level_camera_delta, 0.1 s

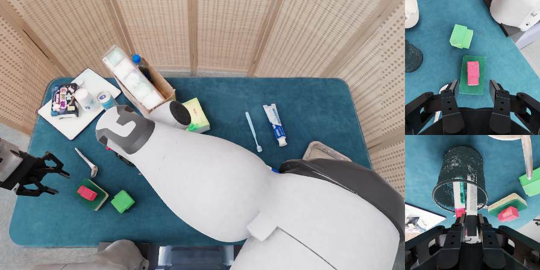R -261 717 216, -66 75 -7, 11 0 -99, 16. L -442 701 105, 40 89 -23, -48 -1 -88, 46. Camera 855, 1 93 36, 100 -2 0

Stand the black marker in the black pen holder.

R497499503500500500484 L500500500500500500499
